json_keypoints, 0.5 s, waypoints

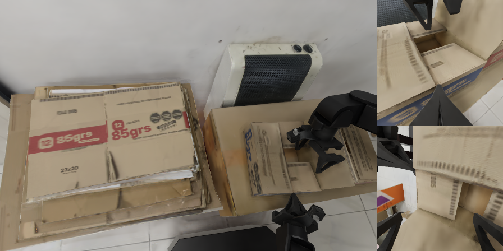R 426 -132 139, -53 6 -84, 85 2 -53, 99. L 321 -76 90, 81 -46 -36, -50 -87 -2, 0. Camera 315 322 733, 38 -15 -92, -12 -99 11
{"right": {"points": [489.7, -138.2, 239.9, 375.4, -133.0, 170.4, 475.8, -130.1, 106.9]}, "left": {"points": [223.7, -20.9, 133.0, 316.2, -84.5, 89.4, 326.2, -67.2, 89.8]}}

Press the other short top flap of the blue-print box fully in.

{"right": {"points": [492.4, -130.8, 225.6, 375.6, -126.9, 159.8, 474.8, -122.6, 92.9]}, "left": {"points": [225.2, -28.7, 126.0, 316.6, -92.7, 80.8, 326.6, -75.4, 80.9]}}
